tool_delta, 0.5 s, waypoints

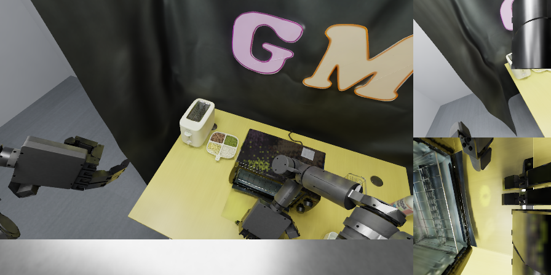R 251 856 207, 27 75 61, 92 -38 5, 50, tips -107 -44 148, -123 -93 150, -103 -114 151, -52 -80 41, -34 -101 42. L -402 506 320, -29 33 90, 96 4 29, 168, tips -105 4 160, -204 186 113, -182 211 113, -47 84 40, -29 104 40. Base. Camera 938, 0 81 59, 100 0 0

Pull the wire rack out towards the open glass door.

R524512493500500499498t500500500i500500500m500500500r500500500l500500499 L500500500500500500500t500500500i500500500m501500501l500500500
